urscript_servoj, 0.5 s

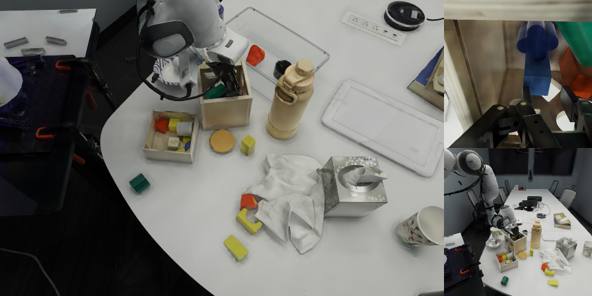R joints 13 48 -8 -123 -1 191 3, 607 37 88, 35 -5 -94, -8 99 -8, 38. Camera 538 -476 745, 2 45 -89, 100 -5 0
servoj([0.2257, 0.8338, -0.1463, -2.1447, -0.0223, 3.3255, 0.0549])
rq_move(145)

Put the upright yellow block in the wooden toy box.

servoj([0.2315, 0.8191, -0.1485, -2.1577, -0.0210, 3.3213, 0.0559])
